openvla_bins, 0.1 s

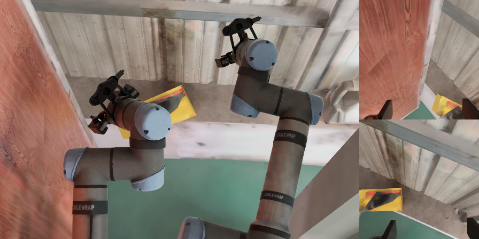R 173 -201 1468, -9 -14 99, 93 -37 3, 88. L -203 -36 1297, -48 -14 86, 63 -74 24, 88. Camera 2564, 0 -39 -92

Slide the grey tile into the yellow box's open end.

126 129 148 132 131 124 255 131 122 147 127 130 117 255
